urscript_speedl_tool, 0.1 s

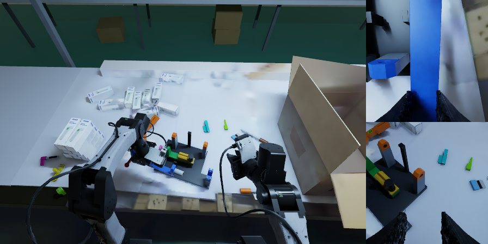R 175 599 326, -29 57 76, 92 -4 38, 33. L -143 743 368, 22 97 -7, -38 2 -93, 24. Camera 872, -1 78 62, 100 1 0

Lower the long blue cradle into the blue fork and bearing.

speedl(in_tool([0.000, 0.000, 0.000, 0.00, 0.00, 0.00]), a=5) # right
rq_move(166) # right
speedl(in_tool([0.097, -0.054, 0.005, 0.00, -0.01, -0.05]), a=5) # left
rq_move(255) # left
